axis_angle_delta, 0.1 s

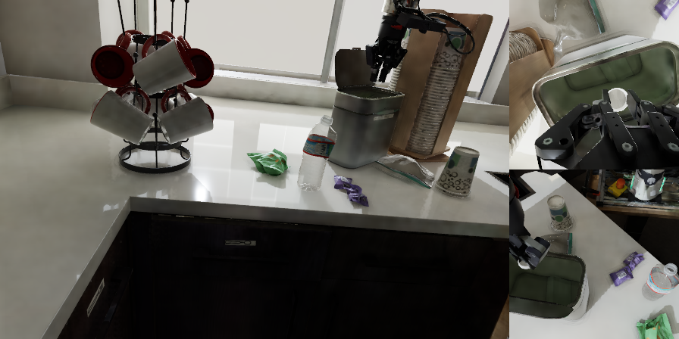R 594 -334 263, 5 -2 -100, 37 93 0, 29. Camera 150 646 385, 61 -67 -41, -70 -70 11

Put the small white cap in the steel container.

position: 0.7 0.0 -1.9; rotation: -0.31 -0.21 -0.93 0.2; gripper: 0.0
